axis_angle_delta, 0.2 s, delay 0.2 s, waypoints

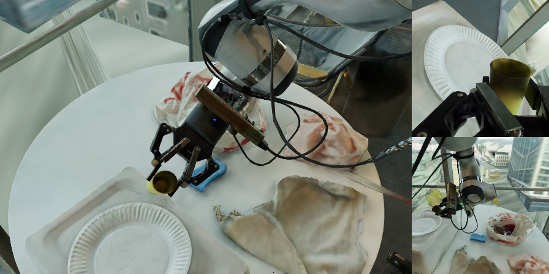R 535 240 260, -26 86 -44, 68 49 55, 41. Camera 139 389 813, 59 -37 -72, -53 -85 0

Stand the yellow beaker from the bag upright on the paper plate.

position: -3.1 6.5 0.1; rotation: 0.17 0.96 -0.22 22.9; gripper: 0.1
